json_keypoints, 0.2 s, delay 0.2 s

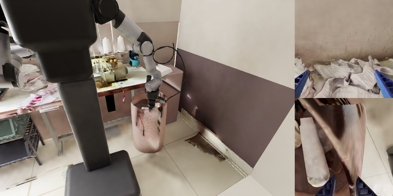R 56 -490 -201, 24 -7 -97, -89 38 -25, 29. L 442 215 229, 95 -15 -27, -15 -99 2, 103. Camera -855 -107 520, 79 -31 -52, -36 -93 0
{"right": {"points": [27.7, -481.4, -85.2, 78.2, -499.6, -195.3, 34.3, -480.7, -207.5]}, "left": {"points": [328.2, 233.1, 261.4, 432.9, 153.8, 230.5, 451.8, 275.7, 228.0]}}

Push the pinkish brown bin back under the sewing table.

{"right": {"points": [25.5, -480.4, -85.4, 74.7, -498.3, -195.8, 33.0, -480.4, -207.4]}}
